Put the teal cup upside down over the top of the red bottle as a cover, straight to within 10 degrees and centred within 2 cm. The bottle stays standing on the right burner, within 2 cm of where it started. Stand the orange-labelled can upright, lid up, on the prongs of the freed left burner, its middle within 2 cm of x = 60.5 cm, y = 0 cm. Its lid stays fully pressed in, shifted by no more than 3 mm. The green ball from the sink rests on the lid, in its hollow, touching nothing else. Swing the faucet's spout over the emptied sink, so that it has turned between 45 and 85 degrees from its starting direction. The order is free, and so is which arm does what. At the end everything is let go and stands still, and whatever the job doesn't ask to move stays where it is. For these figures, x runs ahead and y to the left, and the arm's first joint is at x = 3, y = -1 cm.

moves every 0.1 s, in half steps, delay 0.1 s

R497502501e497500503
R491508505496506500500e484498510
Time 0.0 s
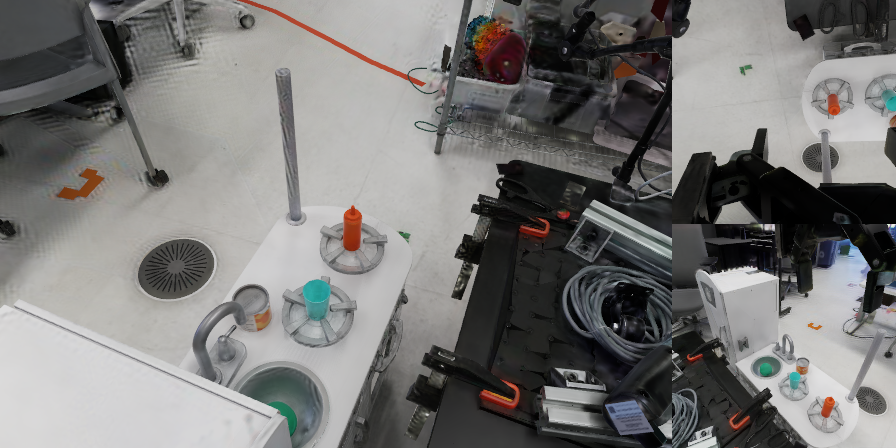C549 R554570403497599516452513413087e633462311

R481516509493512501500e465496523
R466528515487522500500e441496541
R451542526483532499500e415498560
R435560532478538499500e389504579
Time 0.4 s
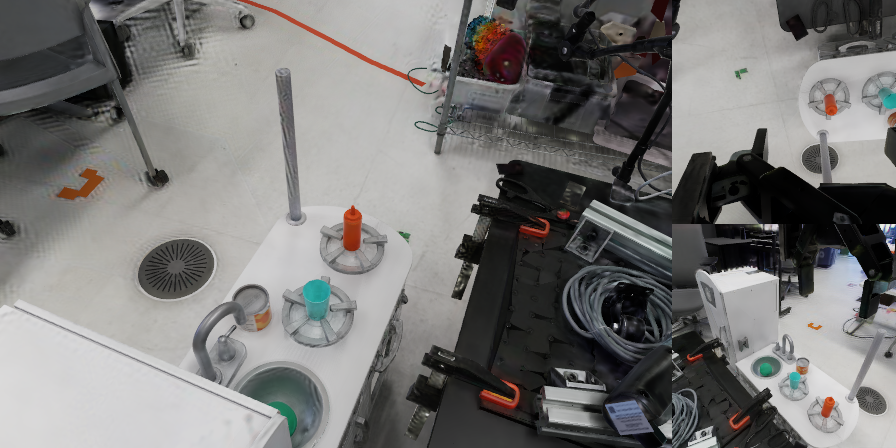C549 R552572403497599513448509415087e629462314

R421578534473544496500e368512595
R409598535469550495500e353526608
R401620534464556492500e343544621
R393640526459558492500e339566630
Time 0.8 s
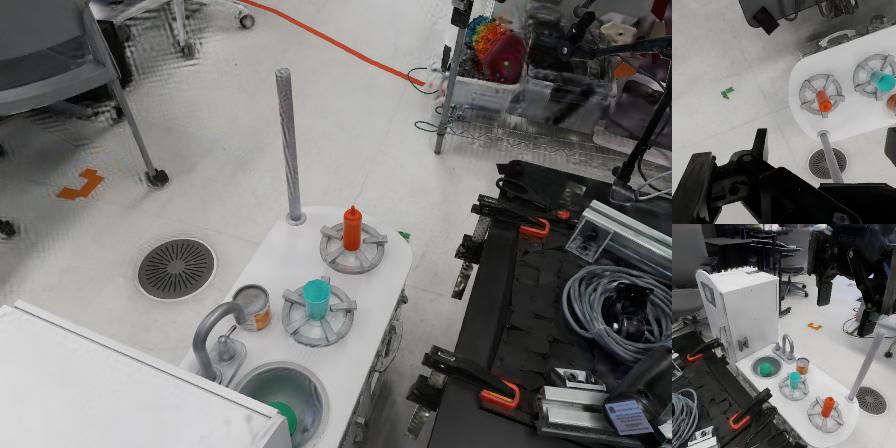C549 R542583405498600501431499428087e614463325

R386658518457562493500e337588634
R382676507455564492500e341610634
R381690496451566491500e351630632
R382700483450566490500e363650626
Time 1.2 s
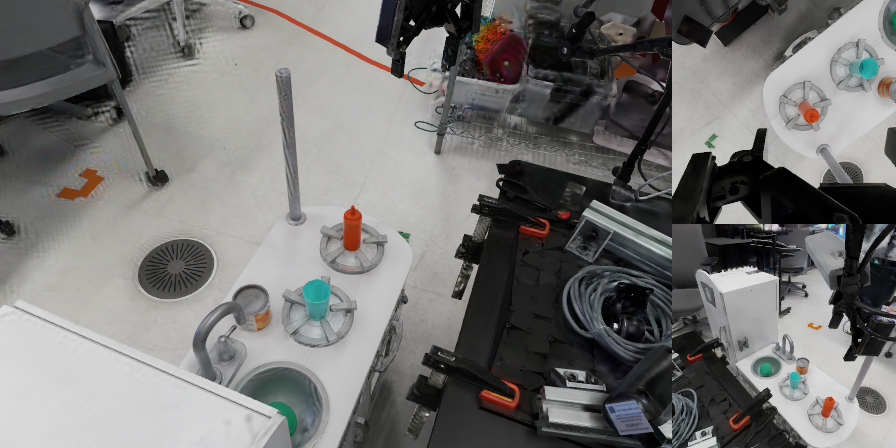C549 R527606406496598481412488453087e593474342

R387706472450566490500e378668620
R393708464447566491500e397680609
R402706455447566491500e414686597
R412698448447564491500e433690584
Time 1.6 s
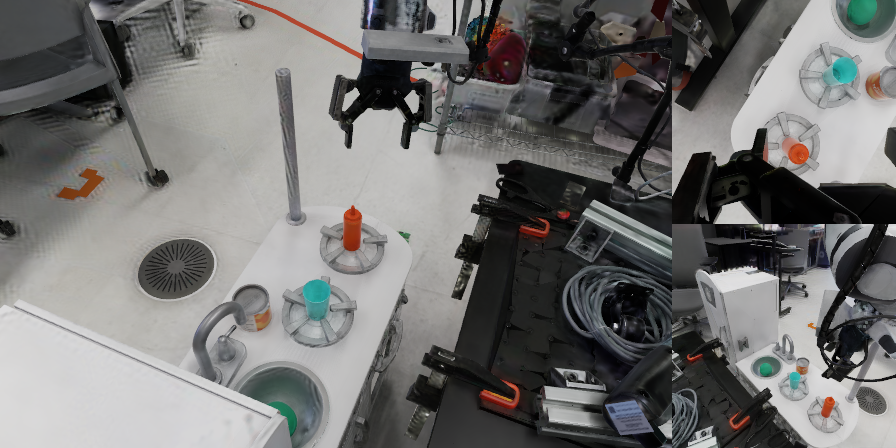C549 R513636399491591460402485487087e575495357

R422684444449562492500e448686569
R429668443451558491500e465676557
R439646446455554492500e478662543
R446624451459548492500e488644532
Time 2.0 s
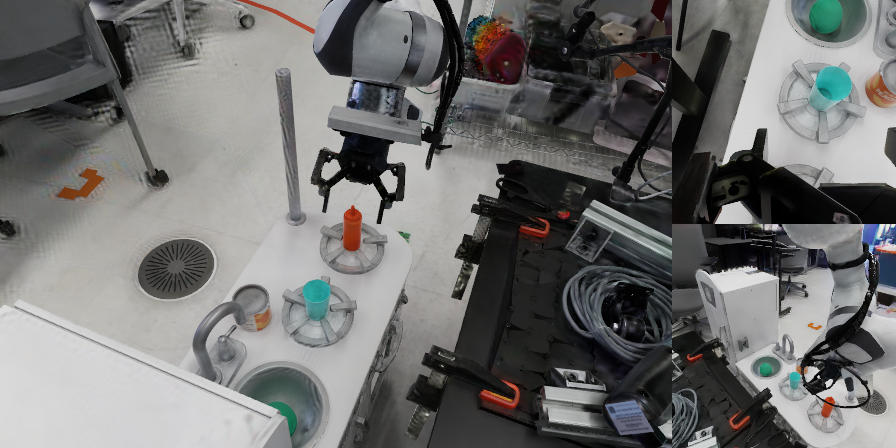C549 R504665389481581444402490520087e567519366

R455600459465542495500e496622522
R463572470471534496500e501598516
R469544481479524497500e503568512
R477518494485516500500e505540509
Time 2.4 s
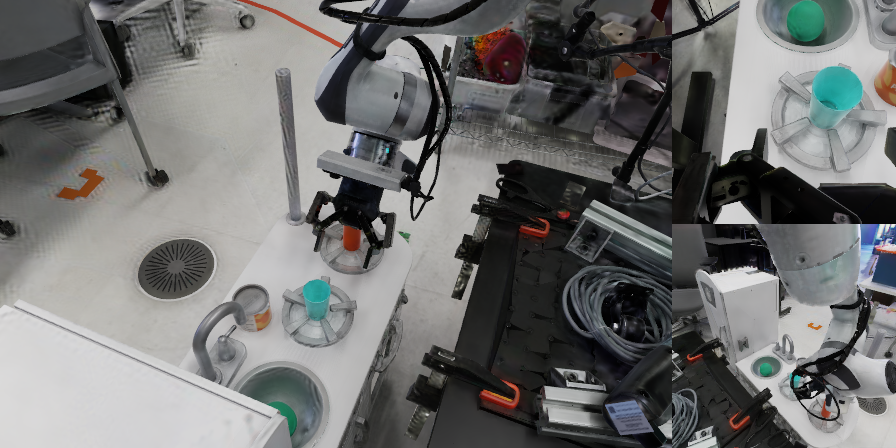C549 R500681382472573438408498538087e565536369

R480500500489510499500
R483492503491508500500
R487490500491506500500
R491492500492506498500
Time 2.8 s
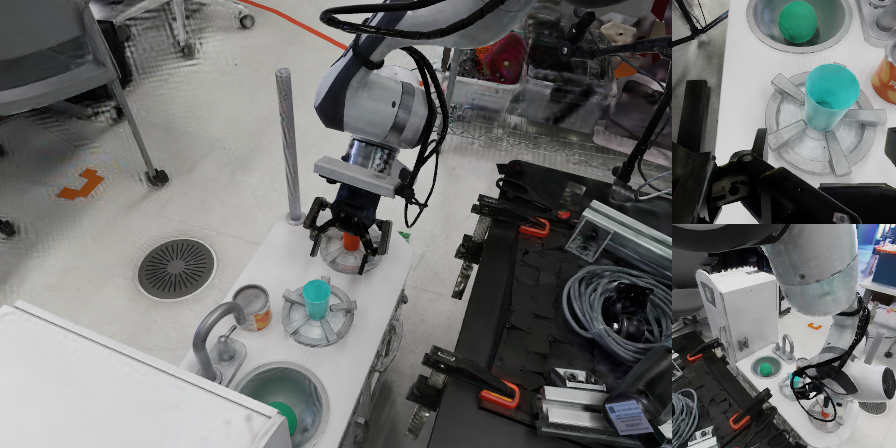C549 R499683381470572437409499541087e565540370

R495494497492506498500
R496498498494504499500
hold
hold
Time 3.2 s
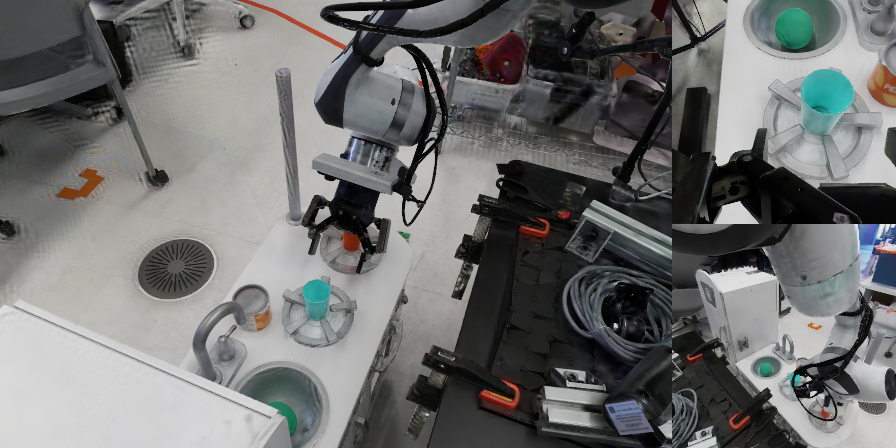C549 R498682381469570435410500543087e565540370

hold
hold
hold
hold
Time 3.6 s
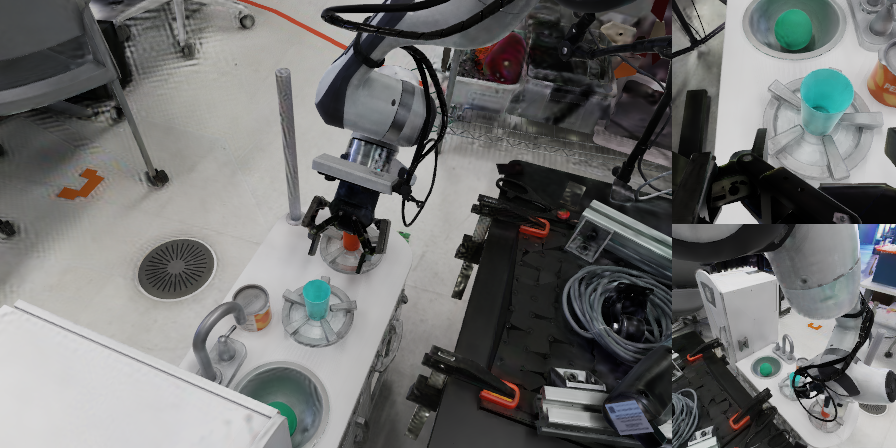C549 R498683381469569435410501543087e565541370

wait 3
R490516484502500501494
R481532469502500501494
R471550458502500501489
R466564454504500500494
R465568455505500498491
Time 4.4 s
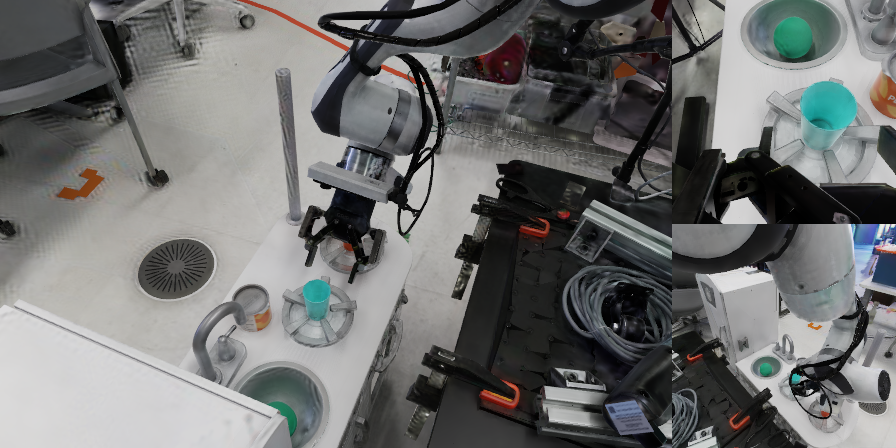C549 R495685376468568433410501544077e564543370

R464568459505500498495
R473550477507500499495
R481534493507502499500
R490520507507502499500
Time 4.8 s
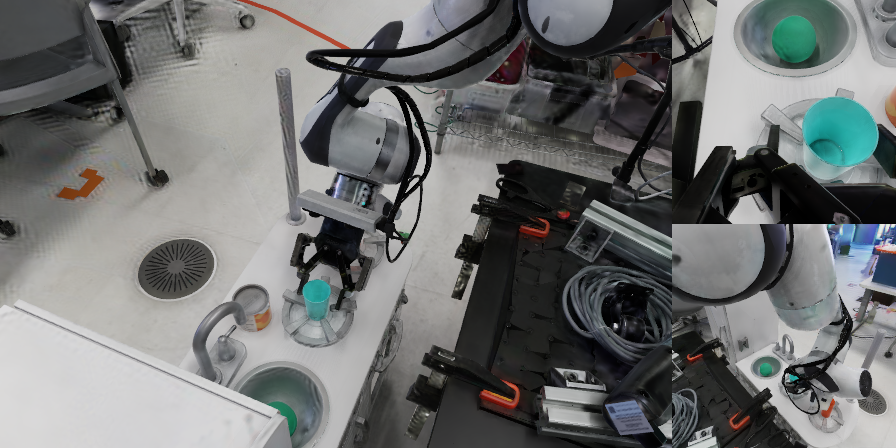C549 R491693369469568433410501543070e562550367

R494510513505502498500
R497508512505502498460
R498508508505500498460
R502508505505500498460
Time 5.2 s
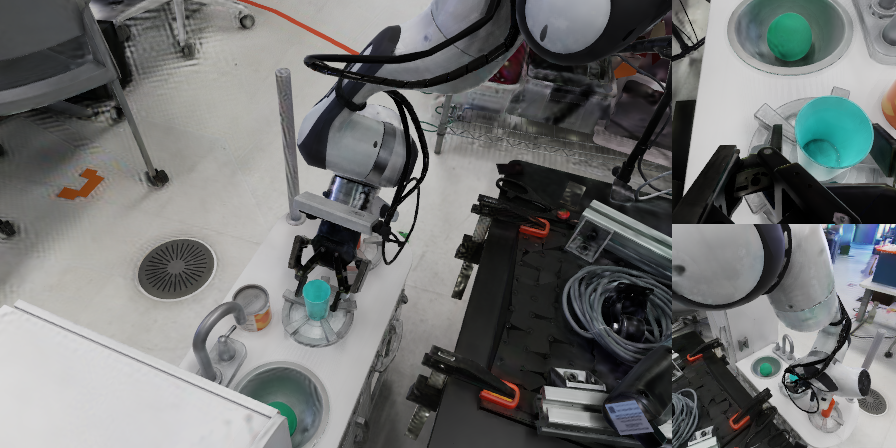C549 R490693370468568434410500544061e562551366

R502508501503500499460
R503506499503498499460
R503506499503498499460
R511484496506498496460
